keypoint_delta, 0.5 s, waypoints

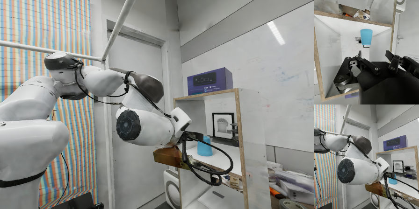R 134 135 511, 59 31 75, -79 2 62, 88. Camera 247, 0 -4 100, 100 7 0

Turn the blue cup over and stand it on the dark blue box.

R542550514498478509505474503
